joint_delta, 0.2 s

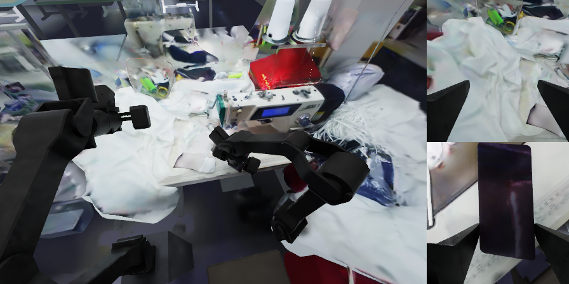R joints 29 94 49 -36 21 67, 282 -145 17, 30 -25 -92, -63 -77 0, 64. L joints -1 71 73 -44 0 0, 354 224 276, 75 -1 -66, -2 -100 0, 86. Camera -33 17 624, 58 -11 -81, -19 -98 0

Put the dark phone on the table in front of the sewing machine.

R511528533467509589459
